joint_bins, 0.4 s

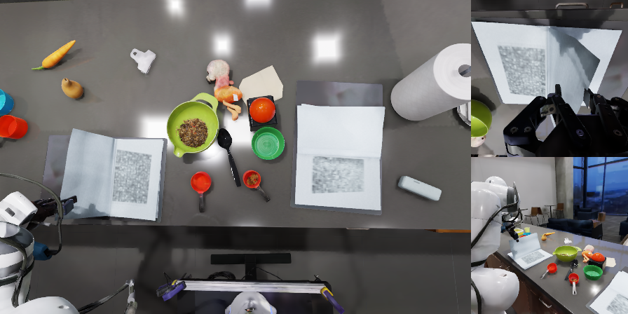R joints 34 26 26 -95 -31 123 76, 428 553 170, 27 -3 -96, 5 100 -1, 39. Camera 448 -16 867, 13 6 -99, -4 -100 -6

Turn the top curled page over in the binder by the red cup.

110 95 127 78 162 167 101 115
